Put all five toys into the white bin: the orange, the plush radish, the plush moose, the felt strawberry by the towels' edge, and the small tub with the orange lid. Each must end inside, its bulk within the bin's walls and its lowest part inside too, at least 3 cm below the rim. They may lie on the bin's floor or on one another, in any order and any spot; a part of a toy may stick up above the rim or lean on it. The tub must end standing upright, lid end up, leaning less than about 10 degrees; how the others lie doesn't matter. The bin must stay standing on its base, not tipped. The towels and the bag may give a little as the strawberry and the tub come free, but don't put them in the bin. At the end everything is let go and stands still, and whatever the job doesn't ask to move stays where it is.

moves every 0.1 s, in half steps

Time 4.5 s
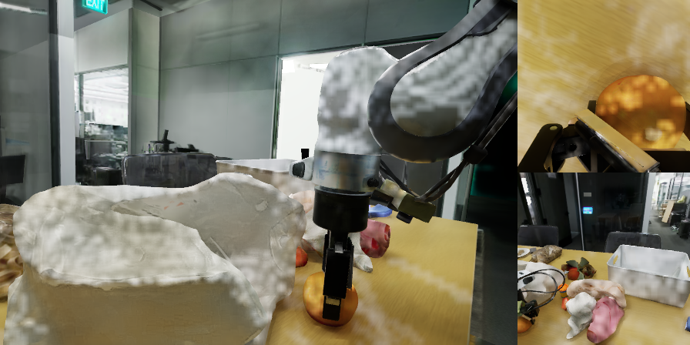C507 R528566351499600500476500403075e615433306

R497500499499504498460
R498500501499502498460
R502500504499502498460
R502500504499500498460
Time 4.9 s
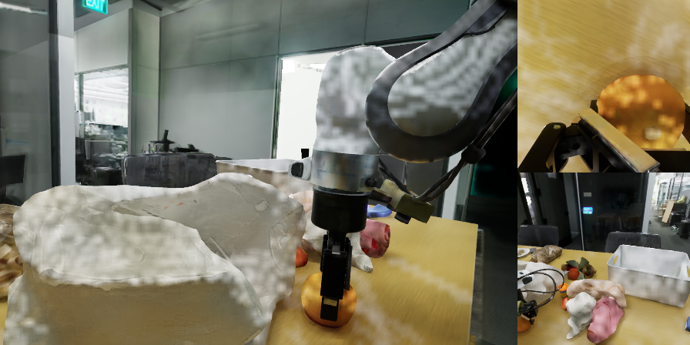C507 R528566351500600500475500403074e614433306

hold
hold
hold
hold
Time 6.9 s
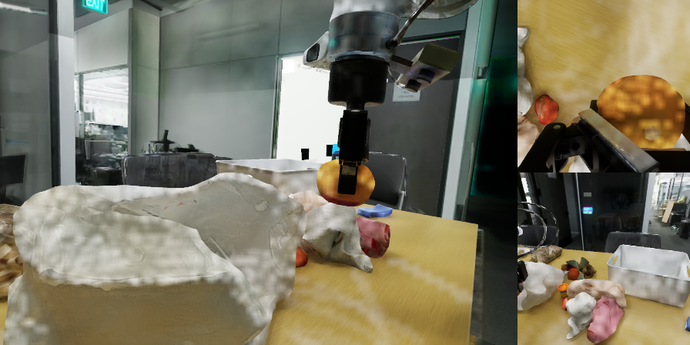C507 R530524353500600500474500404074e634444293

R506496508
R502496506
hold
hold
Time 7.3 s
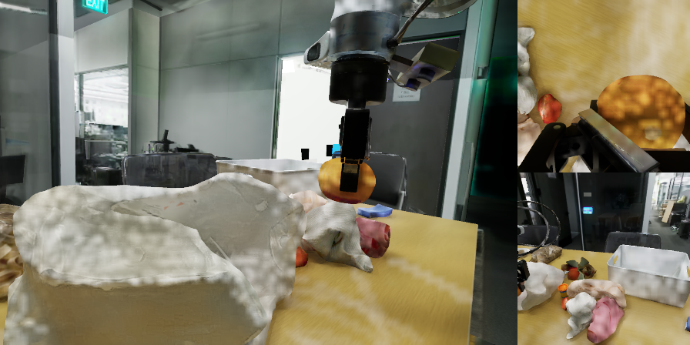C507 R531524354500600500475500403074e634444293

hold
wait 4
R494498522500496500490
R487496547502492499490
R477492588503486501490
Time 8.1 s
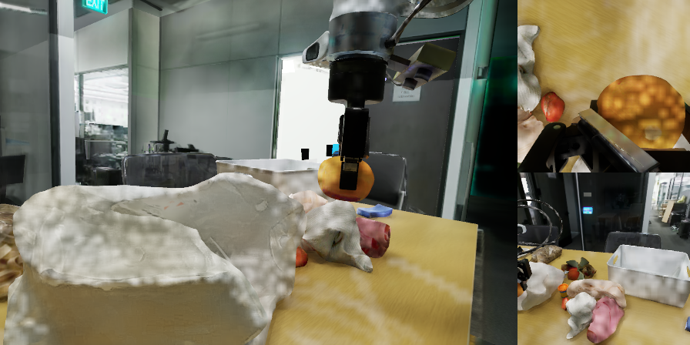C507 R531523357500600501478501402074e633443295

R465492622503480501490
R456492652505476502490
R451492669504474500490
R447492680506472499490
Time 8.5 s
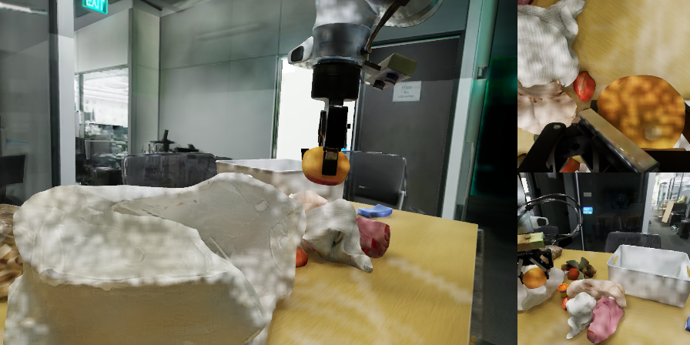C507 R527521377499600503490503401074e623436304

R444492683506472499490
R445490685506470499490
R445490685506470499490
R445488685507470501490
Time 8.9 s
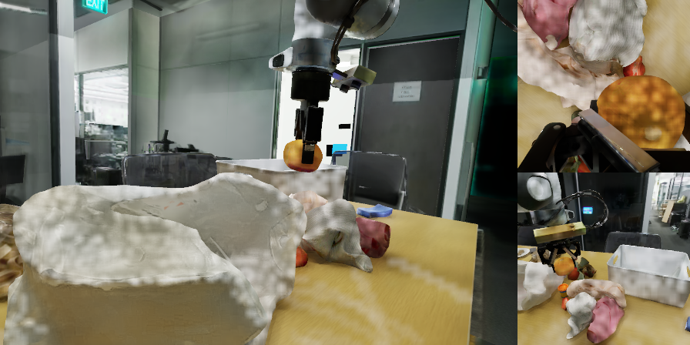C507 R521519403499600505506506400074e607431317

R443488686509470501490
R442488684509470501490
R439490683508470503490
R437492682506470504490
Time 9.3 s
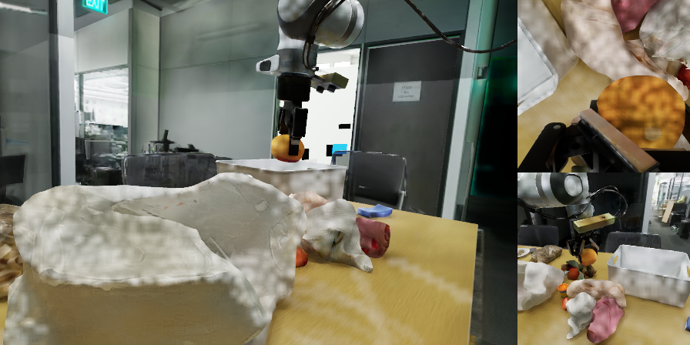C507 R516517428499600510522510403074e591431330

R436496684504470505490
R436498686505470507490
R437500688504470505490
R439502687506470504490
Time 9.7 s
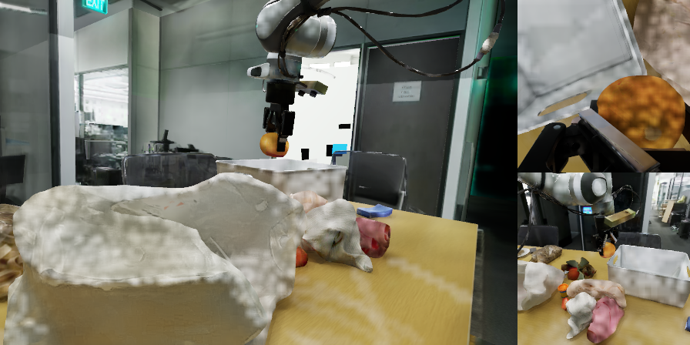C507 R509516454497599513536513408074e574437344

R438502685503470503490
R437502684504468505490
R437504682504468505490
R449504635502478506490
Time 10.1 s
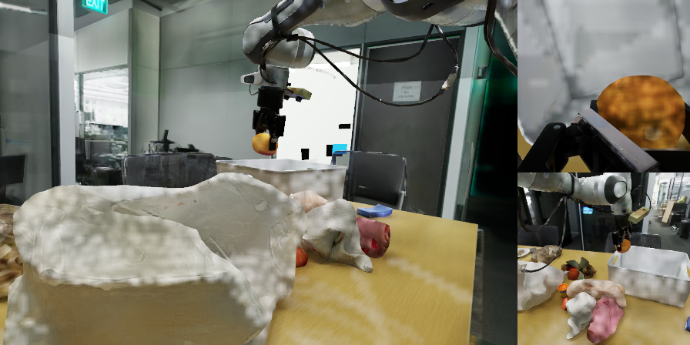C507 R504518478496599514550514415074e562451361

R453530618500482504490
R453550603498484505490
R461584576493488505490
R471612554491492504490
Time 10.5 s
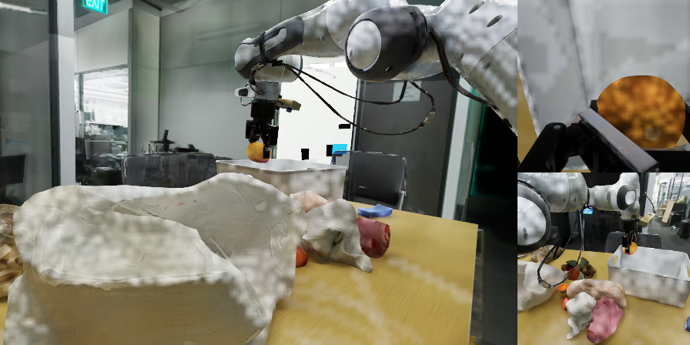C507 R500527490497599512557511419074e556467375

R479628533488496503490
R485628520488498503490
R485618511489500505490
R488612507489500505490
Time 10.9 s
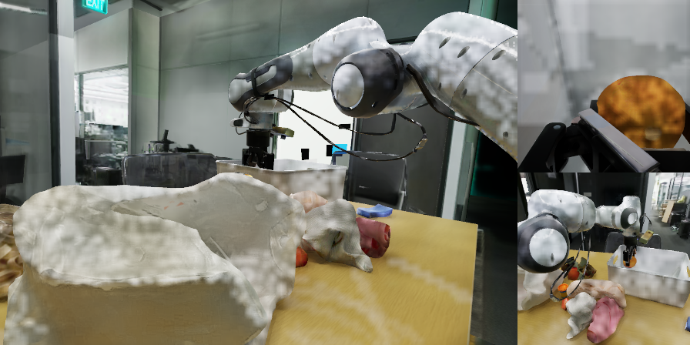C507 R499549491502600505558503419074e554480381

R487594510492502508490
R487580514496502511490
R487560516500502511490
R486544519501502513490
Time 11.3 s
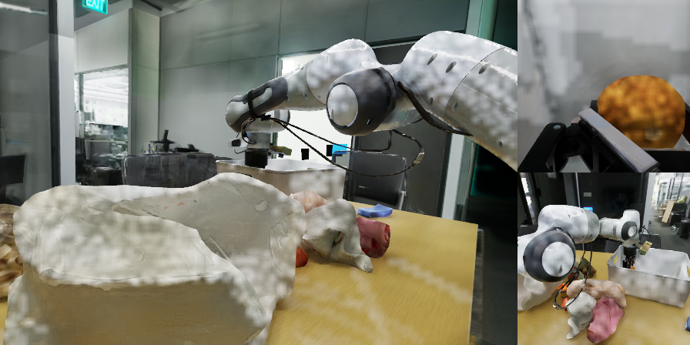C507 R500563491504600502559499419074e552486383

R486522517501502513490
R487506514502502514490
R486496517504502514516
R487492516504502514516
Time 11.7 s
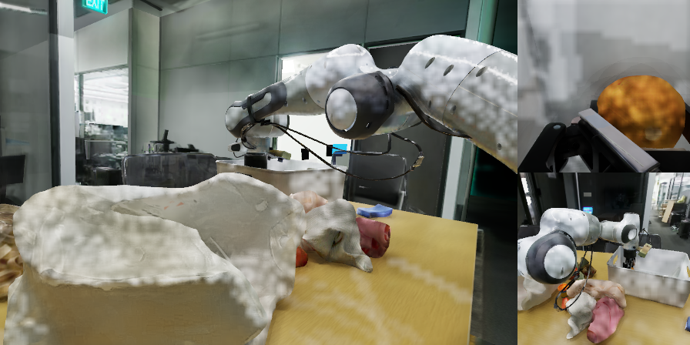C507 R499565491504600502559500419077e552488384

R488494514501502513516
R490494511501502513510
R491494508500502511500
R494496507501502506500
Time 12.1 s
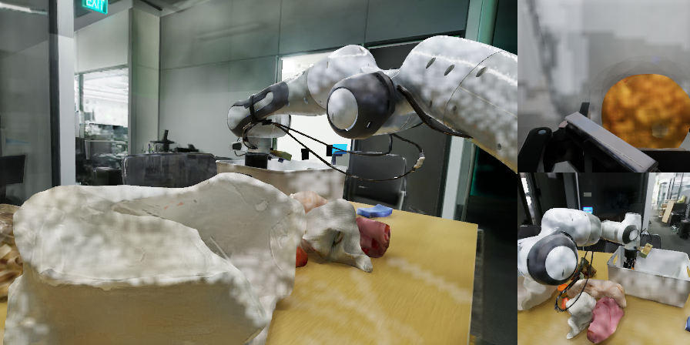C507 R498565493499600503558503419089e553488384

R496496502
R497496497
R497496497
R498498496
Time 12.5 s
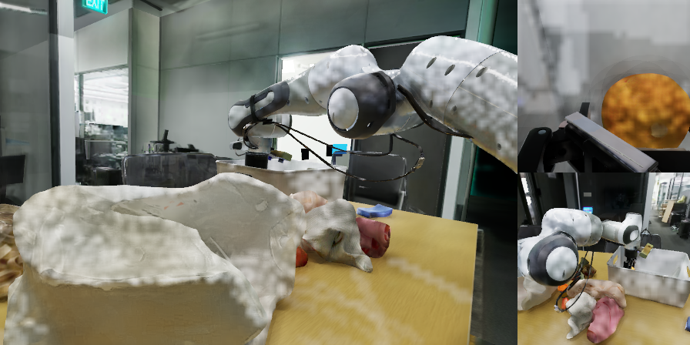C507 R498565493498600503558503419089e553488384

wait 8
R504500498
R504500498
R504500498
R504500498
R504500498
hold
hold
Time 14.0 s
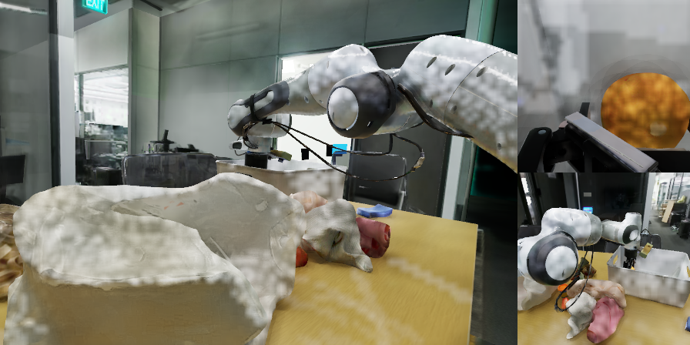C507 R498565493498600503558503419089e553488384

hold
hold
R502476499501500502500
R502450499503500503500
R502414499506500504500
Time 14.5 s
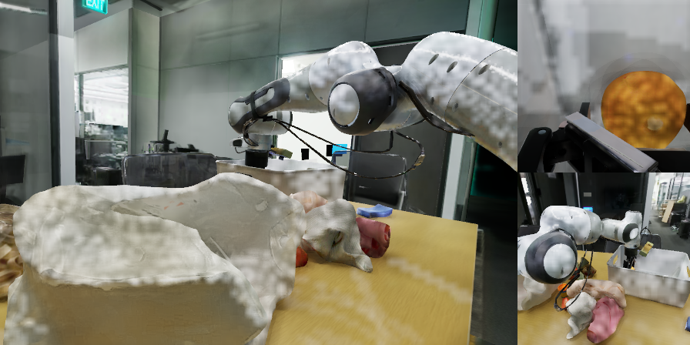C507 R498561493498600504558504419089e554485384

R501386497509500505500
R502360499509500505500
R504344498511500504500
R506338493511500504500
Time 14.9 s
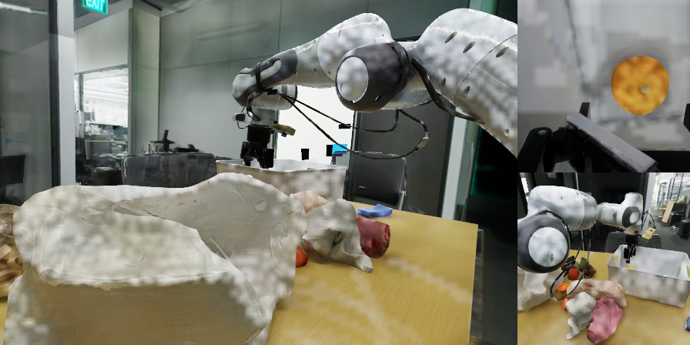C507 R497540494494599510557512419089e556476380

R504336489511500504500
R508366447504496505484
R510394406499492503484
R512448362492488501486
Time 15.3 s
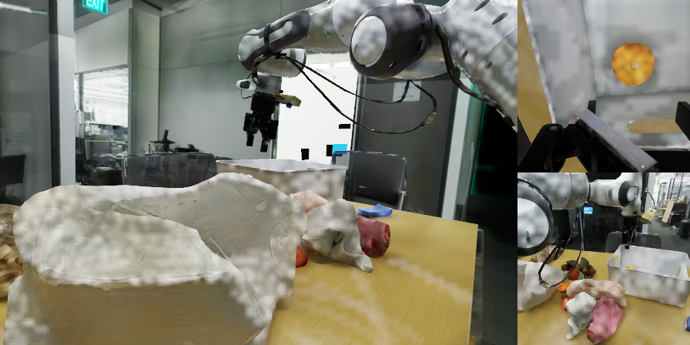C507 R498518488490599512558516420075e559463373

R516484330487484501495
R519510316486482502500
R524526307485480500500
R529534305486478502500
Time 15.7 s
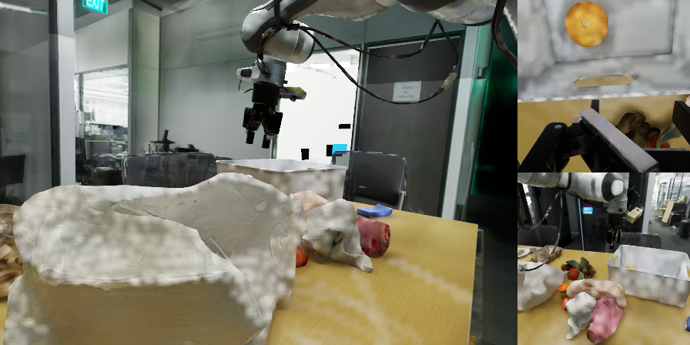C507 R498517463489599503563509422072e566446357

R528530312488478503500
R526520317491478504500
R524512322493478505500
R522508327493478505500
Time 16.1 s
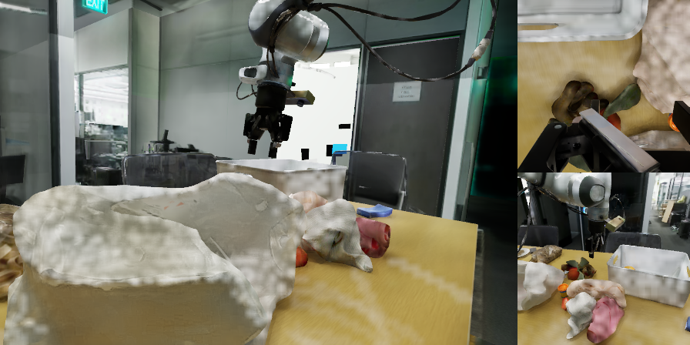C507 R502521434489599492569502428072e577436342

R521506330494480507500
R517512336494480507500
R512516340493480509500
R502542368496484511500
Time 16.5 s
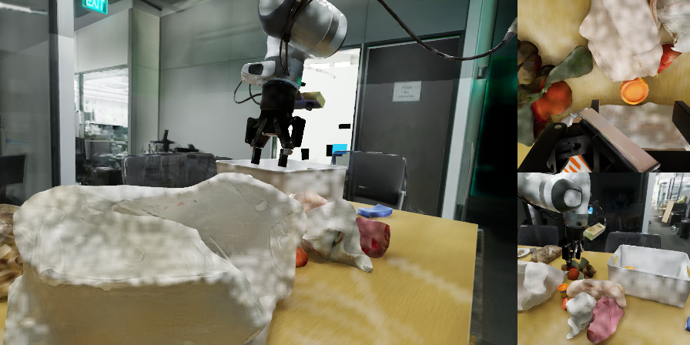C507 R505524407490598484575497434072e587431330

R493566397498488510500
R487588438502492510500
R479598467503496507500
R476580491505496507500
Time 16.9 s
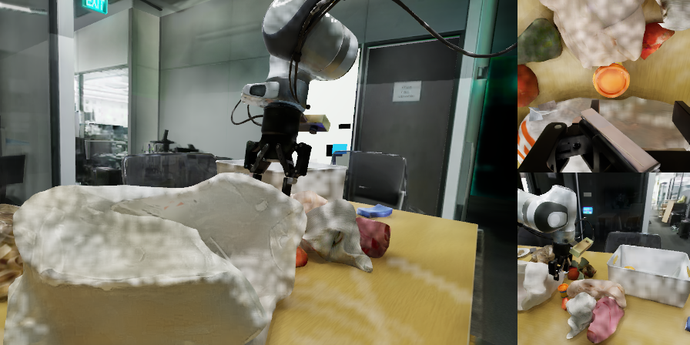C507 R506538394490598482577496436072e590430325

R474558505505496507500
R470528517503496507500
R470508522503498507500
R470496526503498507500
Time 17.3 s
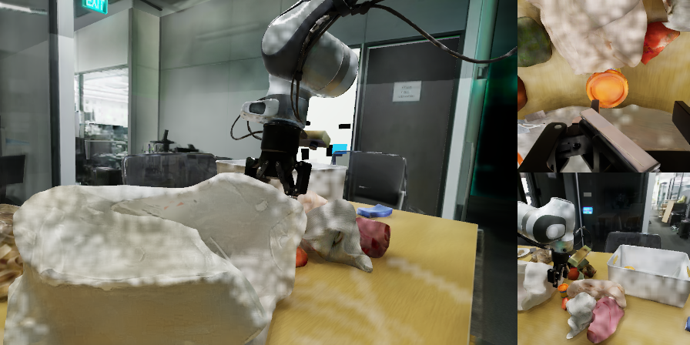C507 R506544392490598482577496436072e589430326

R470492526505498507500
R472492525505496507500
R472492525505496507500
R476494521502498506500
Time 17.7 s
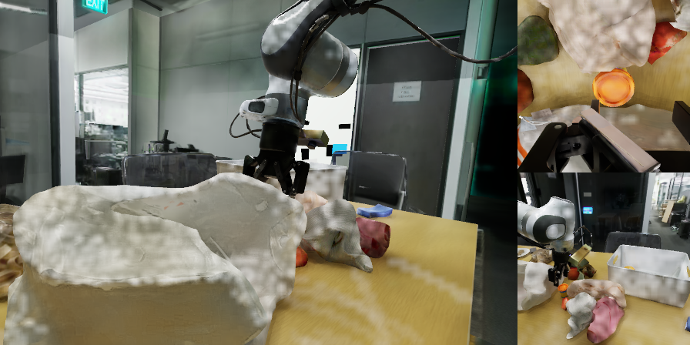C507 R504544393488598484578499437072e589430326

R481496517
R488498514
R495500509
R500500504
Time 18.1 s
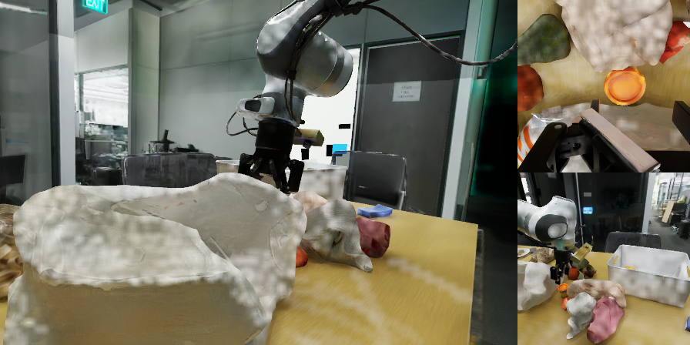C507 R502544395487598484578500437072e587431327

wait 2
R503498497
R503498497
R503498497
R503498497
R503498497
R503498497
R503498497
R499518498500494500500
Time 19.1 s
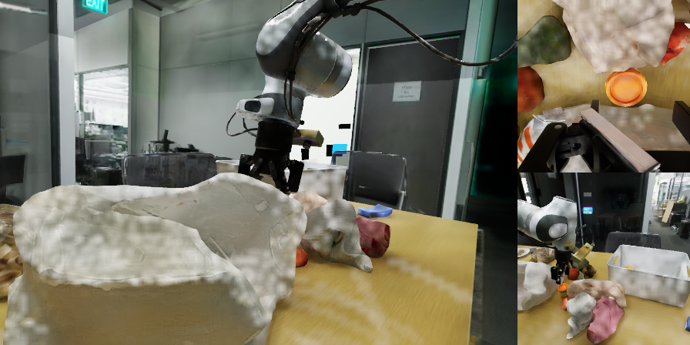C507 R502544396487598484578500437072e587431328

R496538500500486500500
R493558499500486500500
R488574498500490500500
R486582497502494499500
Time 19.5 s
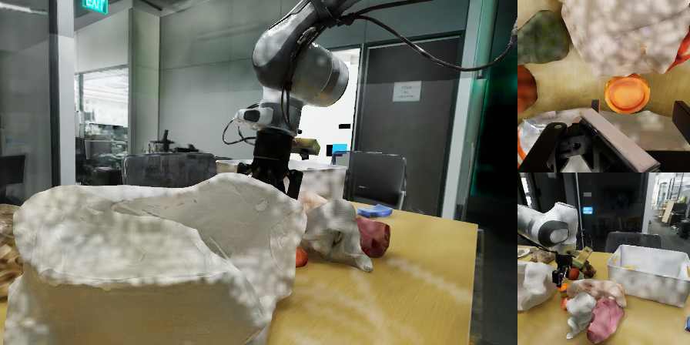C507 R502550395488598482581500442072e584431330

R487584495
R488572492
R488562492
R491540495
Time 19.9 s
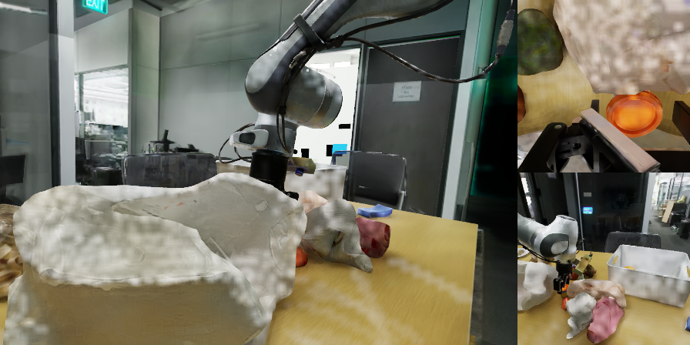C507 R501560394489598482582499443072e580433333

R493524499
R494512501
R494508501
R493508499501498502460
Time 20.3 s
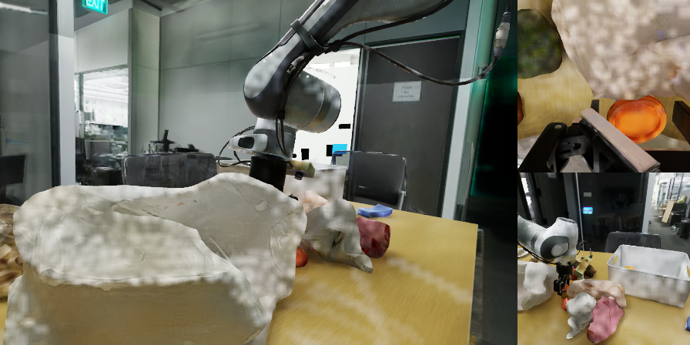C507 R500561394489598482582499443071e579433334

R495508498501498502460
R496508500503500501460
R498506501503500501460
R502506499500500500460
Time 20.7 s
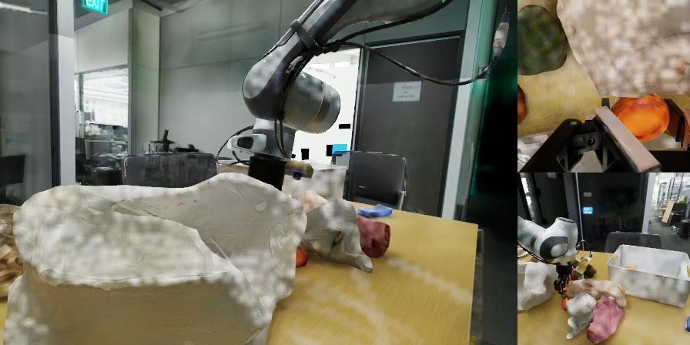C507 R499561394488598483582500443054e579433334

R504506498500500500460
R504506498500500500460
R504506498
R504506498
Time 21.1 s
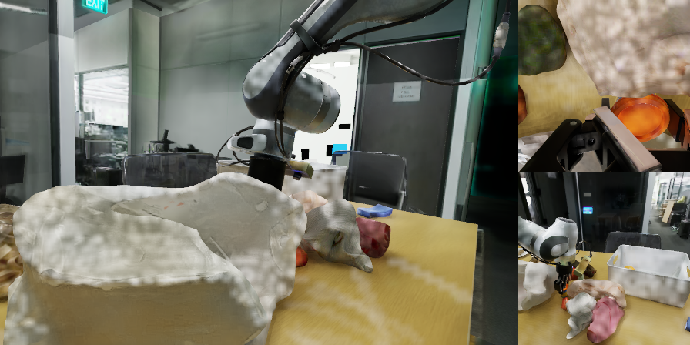C507 R499561394488598483582501443054e579433334

R504506498
R504506498
R496486500
R487466501
R476438506
R466412508
R459376511
R457352512
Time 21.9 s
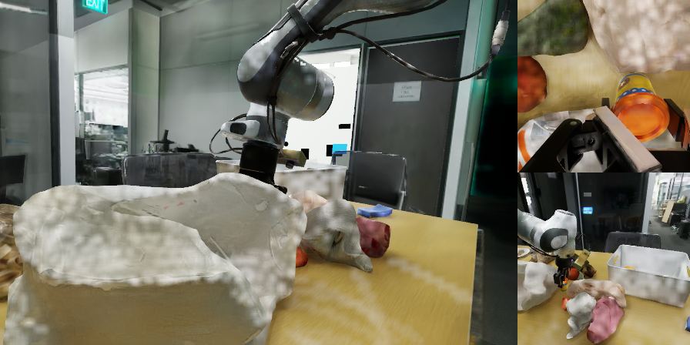C507 R493552395486597483583502444054e579433333

R463336520499504494490
R472332527499504494490
R490348533501504493490
R503368538501504491490
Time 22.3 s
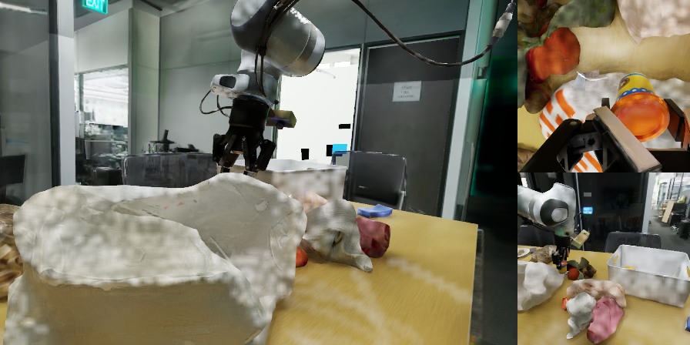C507 R487531398484597483583503445054e581432331

R518400536501504491490
R523424534501504491490
R524448525501506491490
R522464517501504491490
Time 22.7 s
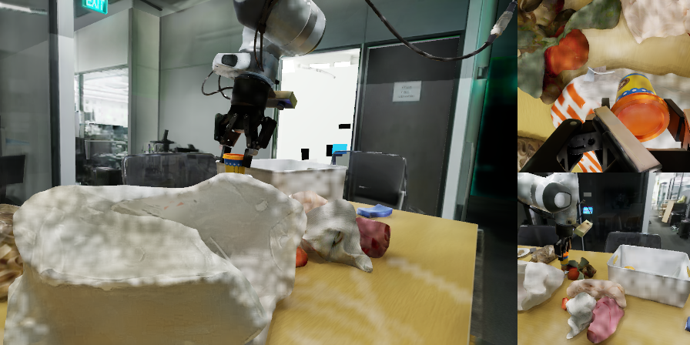C507 R487522402484597483583504444054e582432331

R520474511500504489490
R518478507500504489490
R518478507501504491490
R517480510501504491490
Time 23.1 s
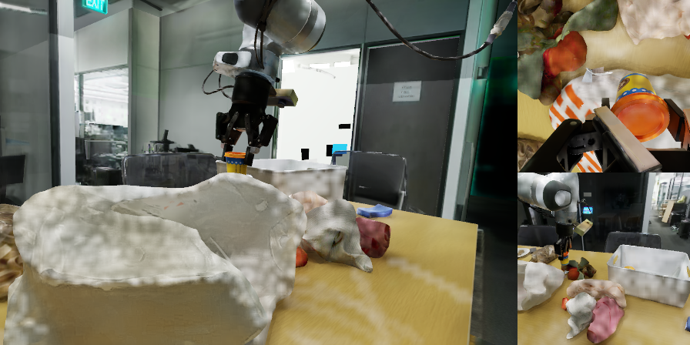C507 R488521402486598483583502444054e582432331

R512482508499504494490
R509486505
R503494501
hold
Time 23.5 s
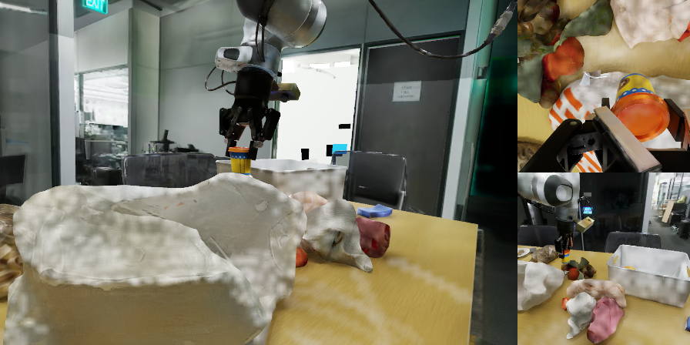C507 R490519403488598483582500443054e582432331

R499504498
R499504498
hold
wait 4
R505498526
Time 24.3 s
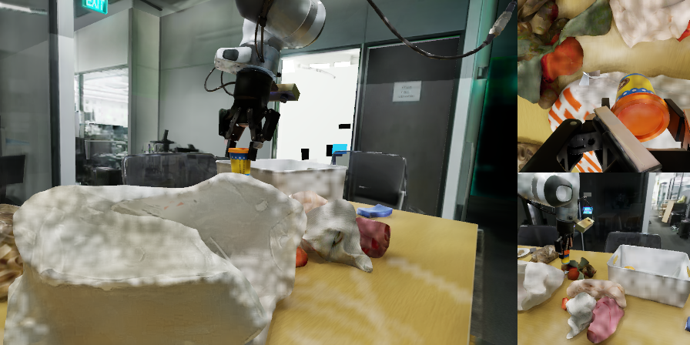C507 R490519403488598483582500443054e582432332

R511494552
R522490597
R531486633
R537484663
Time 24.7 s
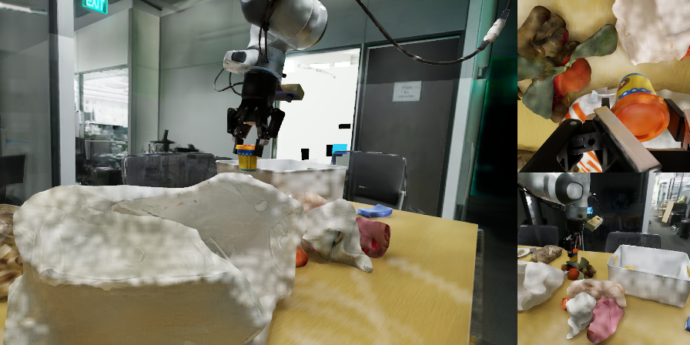C507 R494518416488598484581500441054e579433337

R537484678
R535484683498494501490
R529484684498494501490
R522484682498492501490
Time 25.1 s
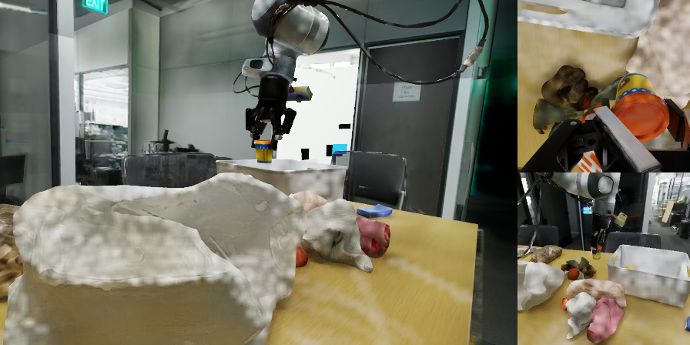C507 R503515442489598484580500440054e573440350

R518482684497492503490
R514492679497492503490
R508500666498492505490
R495502631500492504490
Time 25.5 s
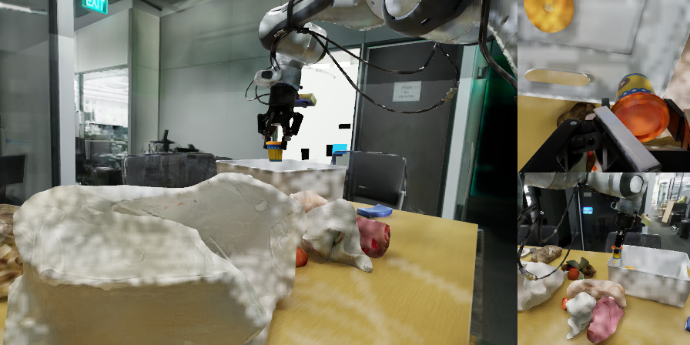C507 R512518464491597479580495440054e567454368

R475528594508492508490
R461544560513490510490e481546532
R460576519509490507490
R466608502505492507490
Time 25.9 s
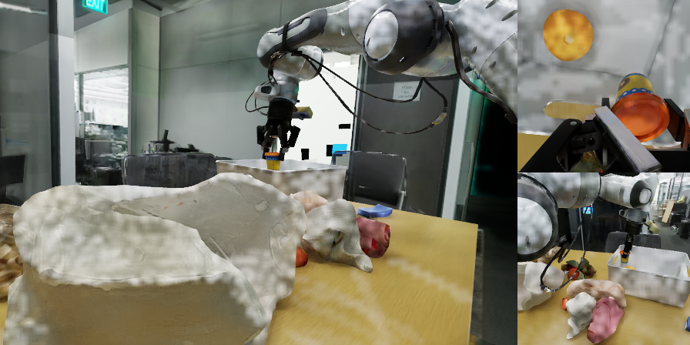C507 R510527474490598482581497441054e565463377

R475632491504494505490
R481642486502494506490
R487626484502494506490
R488604483502494506490
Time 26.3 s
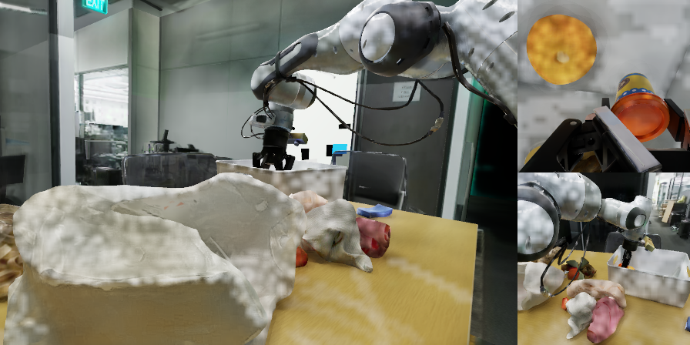C507 R509548473491598482581497442054e563464377

R487576486503496507490
R487558490503496507490
R486544493503496507490
R487540495503496507490
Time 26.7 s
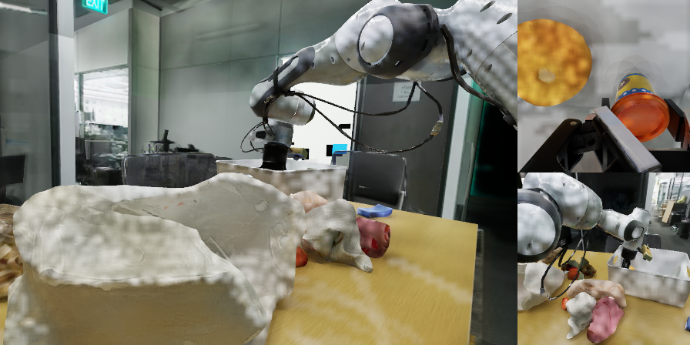C507 R509558472491598481581497442054e562465377

R485528496505496507490
R486516497505496507490
R484506498503496507490
R484502498503496507490
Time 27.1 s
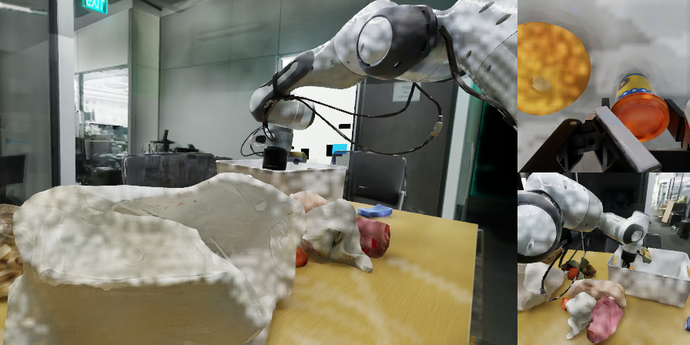C507 R509560472490598481581497441054e562466377

R484502498503496507517
R486502497502496506517
R489502496503496503517
R494500496503498501510
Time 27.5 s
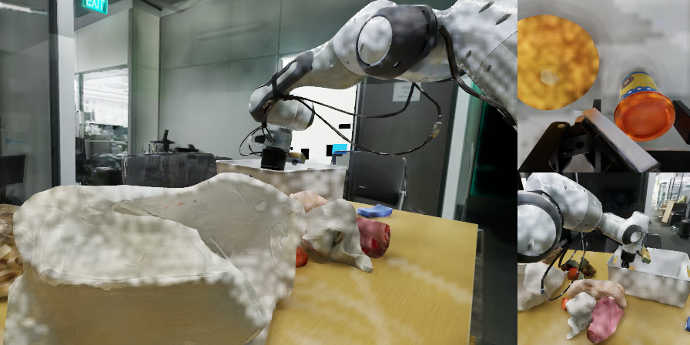C507 R507561472488598482582500443070e562466377

hold
R505496496
R506494498
R506494498
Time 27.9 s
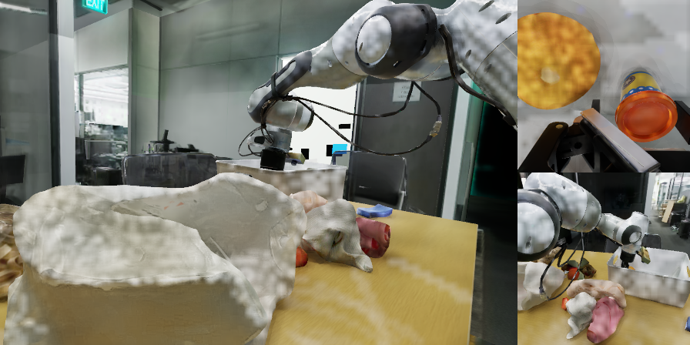C507 R507561472488598483582500443071e561465377

R504496498
hold
hold
hold
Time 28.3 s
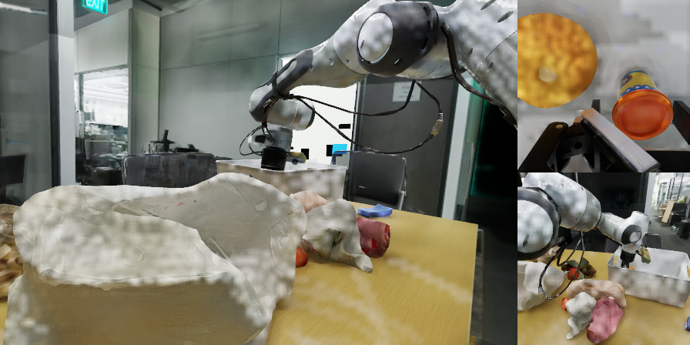C507 R507560472488598483582500443071e562464376

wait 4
R502474506
R504448509
R506408513
R510378513
R509346511
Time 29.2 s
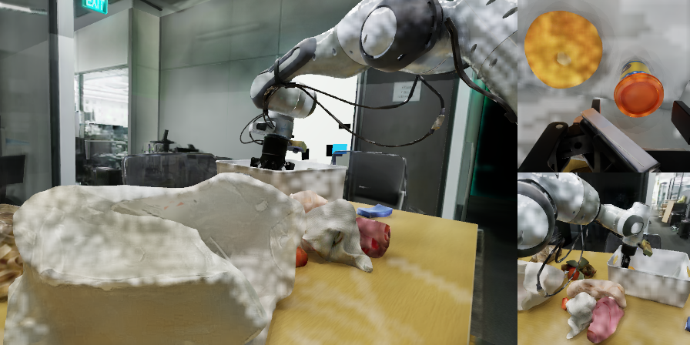C507 R507548473487598484583501444071e563462375

R507330510
R510328487498500496500
R512336467
R520388430504498494495
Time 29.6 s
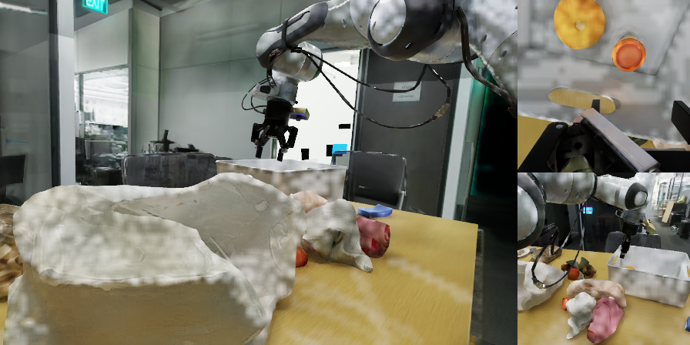C507 R507523471486598485584504446070e565457371

R523438427505498491495
R530476387510492489500
R535504354515488489500
R542516323518486490500
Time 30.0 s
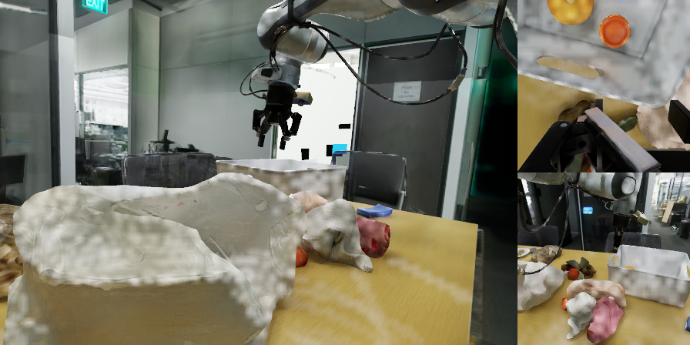C507 R508515459488599490586506450066e570445358

R550520298518482492500
R562534280516482491500
R572558267512484488500
R576578267512486486500
